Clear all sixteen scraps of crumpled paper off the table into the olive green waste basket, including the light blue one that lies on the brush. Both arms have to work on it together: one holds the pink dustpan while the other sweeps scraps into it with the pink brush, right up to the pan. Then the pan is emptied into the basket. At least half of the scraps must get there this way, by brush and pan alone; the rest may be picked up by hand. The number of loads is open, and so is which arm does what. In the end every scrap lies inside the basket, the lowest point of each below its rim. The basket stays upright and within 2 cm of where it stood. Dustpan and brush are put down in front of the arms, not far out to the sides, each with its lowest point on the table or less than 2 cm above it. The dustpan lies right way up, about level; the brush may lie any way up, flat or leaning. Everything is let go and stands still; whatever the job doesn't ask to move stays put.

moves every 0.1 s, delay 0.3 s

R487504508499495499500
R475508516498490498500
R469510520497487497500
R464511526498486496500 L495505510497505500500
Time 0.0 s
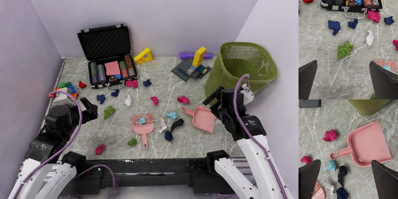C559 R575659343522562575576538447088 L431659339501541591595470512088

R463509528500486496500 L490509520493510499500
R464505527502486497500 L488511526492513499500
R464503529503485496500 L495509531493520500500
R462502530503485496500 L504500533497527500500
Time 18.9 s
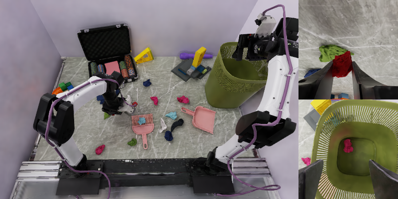C559 R600622388490560579599499513079 L457696348512599489466494406030

R461501480489496502500 L517512471506507502490
R459500484491500501500 L515515475505506502490
R460504488491505500500 L508517486504502501490
R463511491490507500500 L501517494504499500490
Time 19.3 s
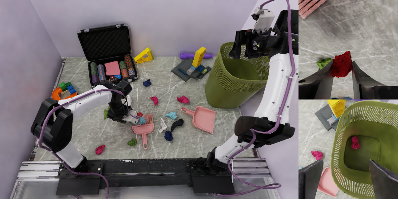C559 R591617384486562577598498520079 L463698342511599491458497409030

R464515494491509500500 L498519497503497501490
R468518497492512499500 L497522497502497501490
R473520500492513499500 L497523497501498502490
R472523504493513498500 L496519495
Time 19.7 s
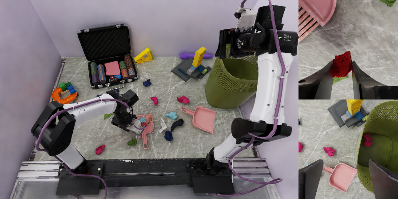C559 R576616382484566574598499522079 L467703336510599493453499412030

R474525508494513498500 L495514494500498503490
R476529511493512498500 L494508494500498502490
R476535512492508498500 L494506494500498503518
R477539514492506497500 L493505493499498503518
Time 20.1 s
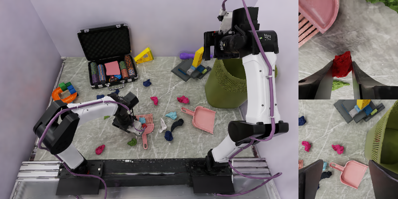C559 R564620381489570571599500515079 L468708337512599495453501412030

R478541513491504497500 L493504493499498503517
R480542511490499497500 L492489493499499503500
R483542511490496497500 L493472496
R486544508490493497500 L495456499
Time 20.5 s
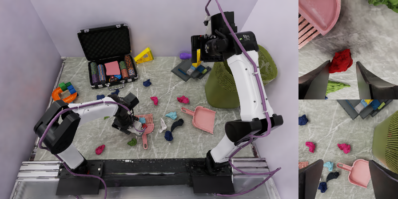C559 R555628382494574567599499511079 L468709337511599496454502411045

R488537506491493497500 L498455501
R487541504490487497508 L506465497503506501509
R487545504489482497508 L510480489503513506509
R490542502490483497506 L509490488501513507507
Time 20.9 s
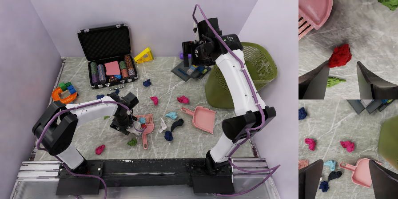C559 R549639384493580560599498514079 L467702337510599496454501411046

R492546501488479496500 L515490489503517507500
R495547501488477496500 L516491492505518508500
R499550499487473495500 L520492491507522509500
R503553497486472495500 L523493489508525510500
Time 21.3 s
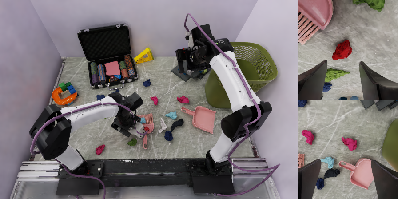C559 R547648384489584553597497525087 L471698333506600497446501416055

R506553496486471494500 L522493490508525510500
R507551495487470494500 L521492493509525510500
R507550494487469493500 L522492493510525509500
R507551493487469493500 L522491493511525508500
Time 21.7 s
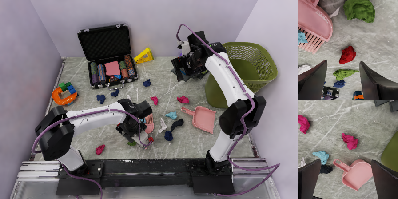C559 R546661384482590540588497548087 L479697328498600504428501431055

R508551492487469493500 L523491493511525508500
R509552490487469492500 L524491494511525507500
R510552490487469492500 L525491494512525506500
R509549490488470492500 L524492495512524506500
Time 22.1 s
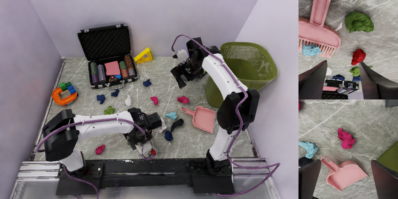C559 R548671384480594528574496567087 L485696323494599512415501448055

R508539491490477494500 L519492499510519504500
R506535491492483496500 L516497502508514503500
R505530492493488497500 L513501505507511501500
R505529493493491498500 L512503504506509501500
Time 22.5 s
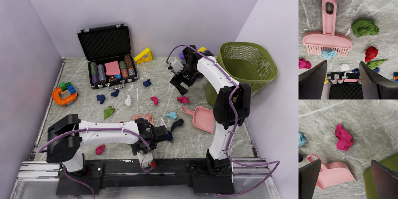C559 R550685382483597514551497586087 L492695318493597524404500471055

R504528493493492498500 L510505502505509501500
R504527492493494498500 L506506502504507502500
R504525491493495498500 L503507502503506503500
R504523491493495498500 L503506502503506503500
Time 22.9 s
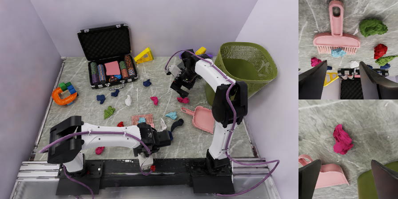C559 R550689382483598512544496590087 L495695318495596528403501478055

R503523491493495498500 L503506501503506503500
R504524490493495498500 L503506501503506503500
R504522489492496498500 L502505501503505503500
R504519489492497498500 L501504502503504503500
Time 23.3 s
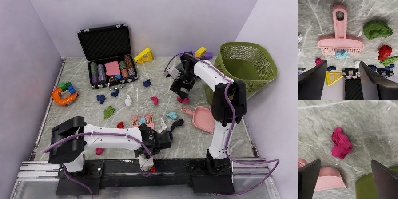C559 R551693383484598512541496591087 L497697318496595530402501482055

R503515490493497498500 L500503503502503502500
R503514489493498498500 L499502503502503502500
R503513489493498498500 L498502503502503503500
R504513489493498498500 L498501503502503503500
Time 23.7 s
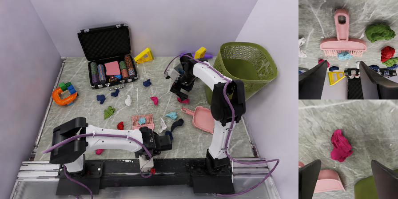C559 R551695383484598511539496592087 L498698318496595531401502484055

R503512489493498498500 L499501503501502502500
R503509489494499498500 L499501502
R503504491496499499500
R502500494
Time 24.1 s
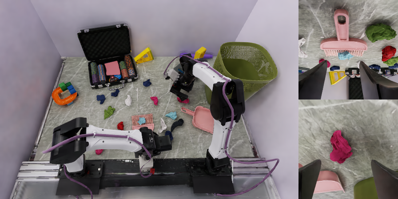C559 R551698382485598509538498592087 L498698318496594533401501486055

R501498497
R500497500
R500497501
R499497502
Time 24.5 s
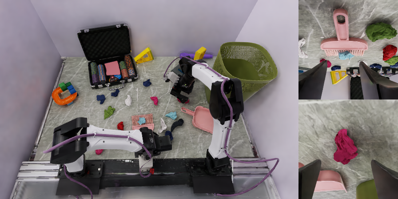C559 R552699380486599505537501593087 L498698318496594533401500487055

R499497502
R499497502
R499497502
R499497501
R500497501
R500497501
R500497501
R500498501
R500498501
R499498501
R500498501
R500498500
R499510500500500500488 L500512500500500500493
R499522500500500500488 L500525502500499500493
R499531500500500500491 L500534502500499500494
R498536502 L503535502
R497528505 L506524502
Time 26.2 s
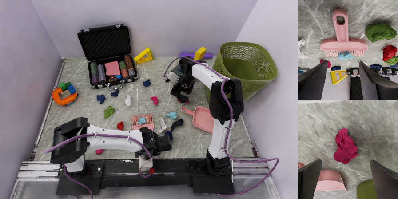C559 R552700380486599504537501593080 L497700318495594533401500487051

R497522506 L508514503501500496500
R497518504500500500460 L508508503501500496500
R498517501499500500460 L506507502501500497500
R499517499498500500460 L504508502
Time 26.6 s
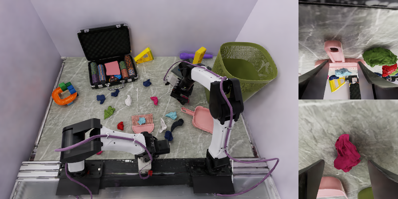C559 R552704380486599505537500593075 L496711318493594532401497487048

R499517498497500500462 L502509502
R499515498497500500467 L502506502
R499513496497500500483 L502502502
R500512493495500499500 L501502501500499499460
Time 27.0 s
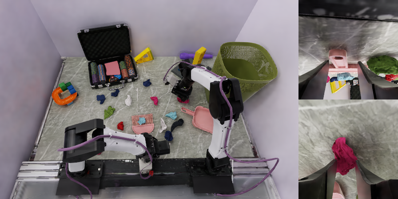C559 R551705381485599507537499593025 L497713318495594533401499487048

R500511492495500499500 L501502501500499499460
R500511492495500499500 L501502500500499499462
R500511492495500499500 L501502500499500500479
R500511492495500499500 L500502500499500500479
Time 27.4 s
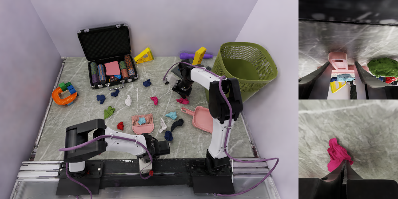C559 R551706382485598509537497593000 L497714319495594534401499487030

R500511492495500499500 L501502500499500500479
R501498491495500499500
R502488491495500499500
R503480491495500499500
R502480493496500500500
R502476497
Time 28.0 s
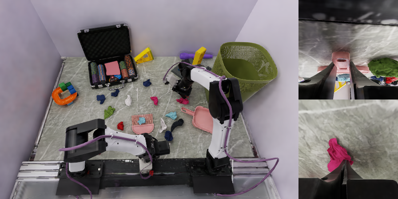C559 R551706382485598509537497593000 L497714319495594534401499487022

R501474500
R501471502
R501470503
R501471503
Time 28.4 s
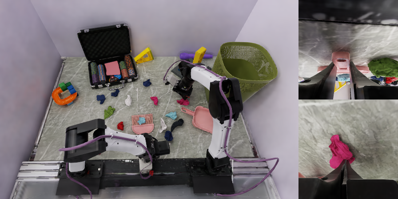C559 R552704379486599504537502593000 L497714319495594534401499487022

R501471503503500501500
R501470503503500501500
R501469504504500502500
R501470504504500502500
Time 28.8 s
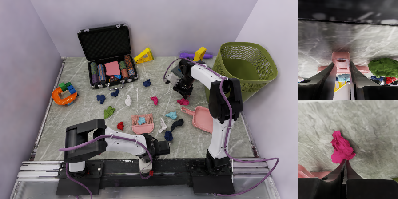C559 R552701379487599502537503593000 L497714319495594534401499487022

R501472504505500502500
R501474505505500502500
R501475505505500502500
R501476506505500502500
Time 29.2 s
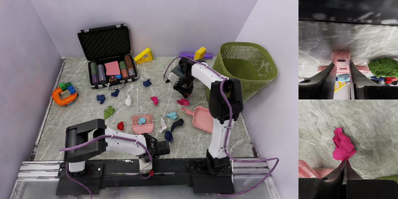C559 R552699379487599501537504593000 L497714319495594534401499487022

R501477506505500502500
R500479506505500502500
R500485504503500501500
R500495501
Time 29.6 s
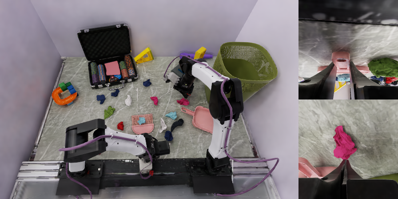C559 R552697379487599502537503593000 L497714319495594534401499487022

R501503499
R501506498
R501507498
R500506499
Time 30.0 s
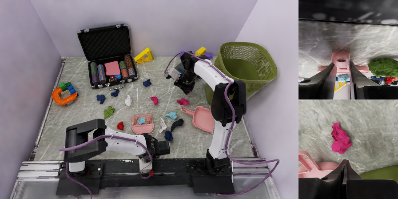C559 R552691380485599507537499593000 L497714319495594534401499487022

R500506499
R500506499
R500506499
R500506499
R500506499
R500504499
R500502500
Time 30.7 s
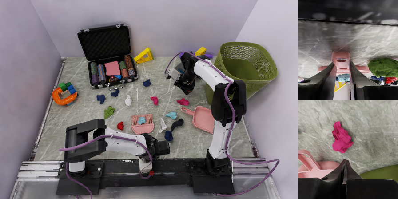C559 R552692380485599505537500593000 L497714319495594534401499487022

hold
hold
L500488501
L500474501
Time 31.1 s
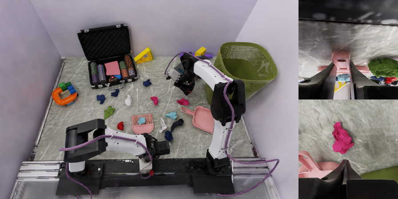C559 R552693380486599504537501593000 L497714319495594534401499487022

L505464491499497500490
L510455481499495499490
L511458482500496498490
L511467471500494498490
L509477464499492499490
L510480462499491499490
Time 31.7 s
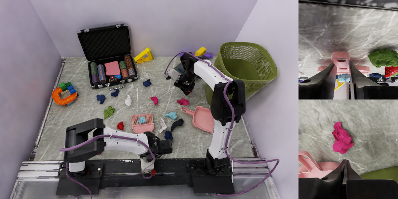C559 R552693380486599504537501593000 L499709317493594532401498484022

L514485458499489499490
L511490458499488501490
L509490461499488501490
L510488460499487501490
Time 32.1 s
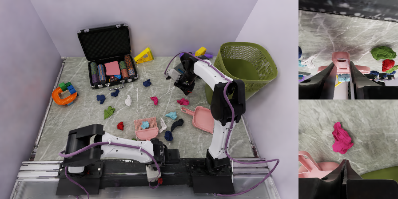C559 R552693380486599505537501593000 L506703306495595531402501479022

L509486458498487500490
L509486461498487500490
L505482467491489498490
L500478475484491496490
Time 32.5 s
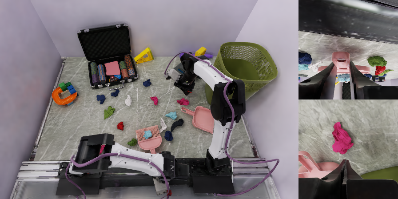C559 R552693380486599505537501593000 L511704296492595529404501471022

R501500500500500500540 L496473487479494494490
R501500500500500500540 L496468494475496491490
R500500500500500500540 L496461501474498487490
R500500500500500500533 L497460503472500485490
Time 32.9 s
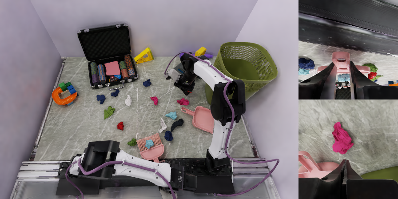C559 R552693380486599504537501593003 L514703286491597520407499463022

R500511497501494501528 L501461504473500484490
R501522494501489502517 L505463504473499484490
R500531491501484503500 L506463505474497484490
R499528496503482504500 L506461506474495483490
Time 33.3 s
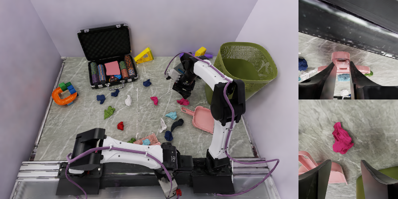C559 R552693380486599504537501593060 L512697289499600498410498456022

R496520504506485505500 L507456507475493482490
R494514508507489504500 L507453507476491481490
R493511509506493504500 L507449507478489480490
R493511509505496503500 L507446508480488479490
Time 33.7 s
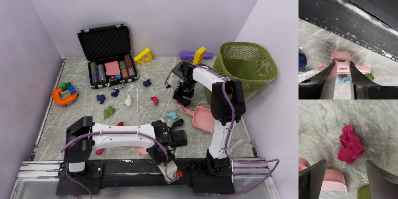C559 R554705374485599498524505597069 L512691296512596474415496447022

R494507507503497503500 L506443508481486478490
R496505505502498502500 L504443509482485477490
R497502503 L501445508483484477490
R497500502 L498448508483484476490
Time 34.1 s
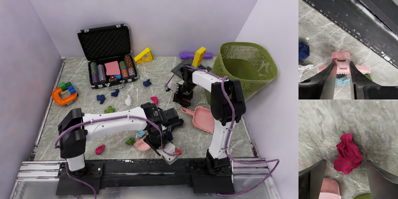C559 R553709376483599502520502598069 L512683303528587461424496436022

R497499501501498502460 L495453506483484476490
R497499500500498502460 L494454506484484476490
R498499500500499501460 L493454506486484475490
R498499500500499501466 L493453505487485474490
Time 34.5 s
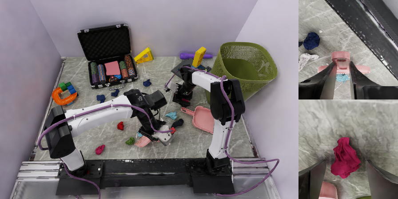C559 R553709377483598503520501598059 L510674310550576458437498422022

R499499500500499501467 L488454506489484473490
R500499500500500500467 L483455508491483473490
L476460511494485478490
L473463514498488483490
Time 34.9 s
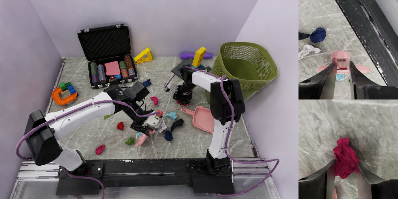C559 R552709377482598503519501598034 L505668315567563461452497412022

L475468512500492487490
R501487503 L472476511500493491490
R502476505 L469482507500495494490
R502468507 L468483505501496496490
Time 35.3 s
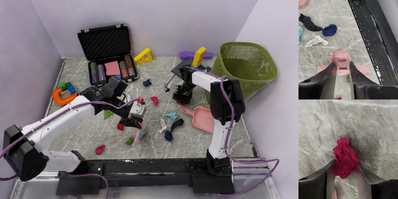C559 R552709377481598502518501598034 L495662322582551475472499404022

R501469509 L478483499501499495490
R501471506 L484480497502501495490
R502474503 L488477497504502494490
R502473504 L488476499504501494490
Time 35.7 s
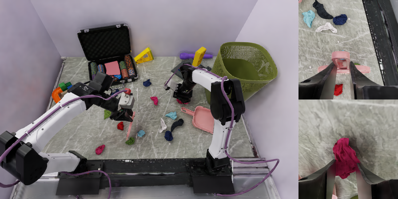C559 R552706378481598502518501598034 L485661329585551484484497401022

R501473506 L490476501504500493490
R501476505 L493478499504501493490
R501478504 L496478498504502493490
R501480503 L497478498504502493490
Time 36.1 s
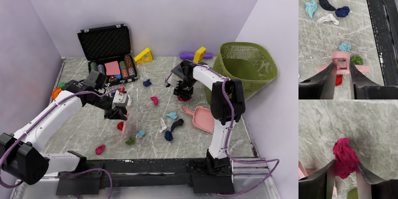C559 R552701379482598502519502598034 L478661331584552488488496401022

R501479505 L497477498504502493490
R501479506 L497478499504501494490
R501480505 L499479498503502494490
R501483504 L502480497503503494490
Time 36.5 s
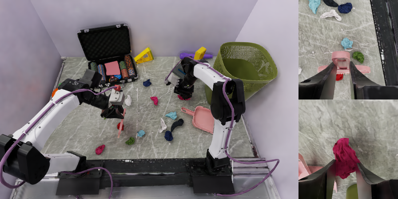C559 R552698379482598501519503598034 L476661332584553489490497401022

R501486503 L504481496503503493490
R501487504 L505482496502503493490
R500487505 L505483496502503493490
R500488505503499501490 L506483495502503493490
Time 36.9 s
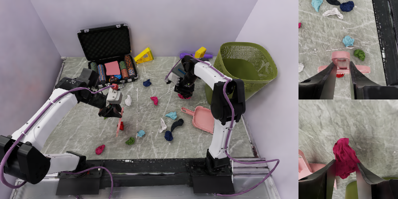C559 R552696379482598501519503598034 L474660333584553491490498400022

R500491503 L506484496502502494490
R500494500 L504488497502502496490
R500495500 L502491497501501497490
R499496501 L501494498
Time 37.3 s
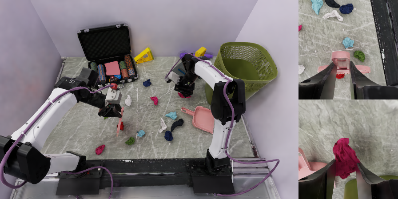C559 R552694380482598502518502598033 L474658332585551490489498401022

R499498501 L500497498
hold
hold
hold
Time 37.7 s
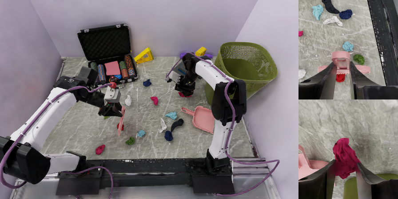C559 R553693380481598503518501598033 L475656332587548489488499401022

hold
L500502501
L500502501
L500502501
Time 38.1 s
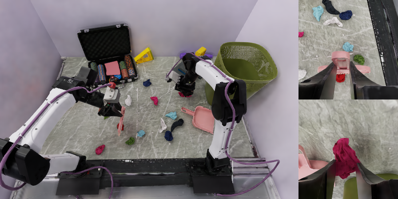C559 R553693380481598503518501598033 L475655332587548489488500401022

L500502501
L500502501
hold
L500502501
L500502501
L499502501
L499502501
L499502501
R501486499501505504490
R501471499502509508490
R502459499503511511490
R502448498504514513490
R500445496505514514490
R498450494503514514490
R497453493502514514490
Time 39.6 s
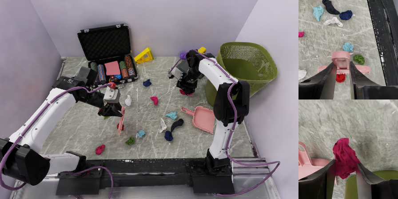C559 R554687382475597506524500597033 L475655332587548489488500401022

R497453493502514514490
R497455493503514514490
R498452493504514514490
R498450494505515514490
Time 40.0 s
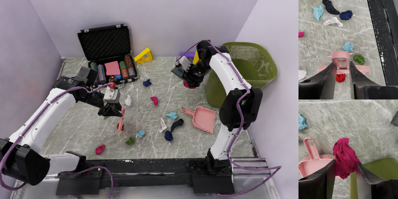C559 R555671382465592516536498593033 L475655332587548489488500401022

R497451496505514514490
R498452497506514514490
R498452497506515514490
R499455497506514513490
